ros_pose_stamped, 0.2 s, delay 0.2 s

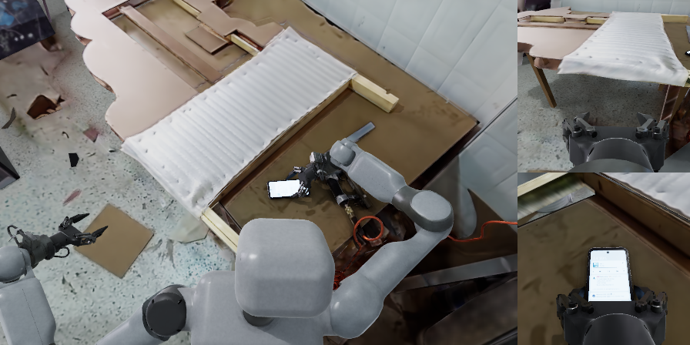R 501 -119 8, -7 57 -82, 99 12 0, 89. L 298 565 131, 70 -41 -58, -51 -86 0, 89. Camera -89 5 1184, 49 0 -87, 2 -100 1
right_pose: {position: {x: 0.5015, y: -0.1186, z: 0.0084}, orientation: {x: -0.633, y: -0.714, z: -0.198, w: 0.226}}
right_gripper: {position: 0.0890}
left_pose: {position: {x: 0.2977, y: 0.5653, z: 0.1314}, orientation: {x: 0.858, y: -0.232, z: 0.442, w: 0.122}}
left_gripper: {position: 0.0894}

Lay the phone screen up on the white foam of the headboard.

right_pose: {position: {x: 0.5011, y: -0.1179, z: 0.0081}, orientation: {x: -0.635, y: -0.712, z: -0.199, w: 0.225}}
right_gripper: {position: 0.0402}
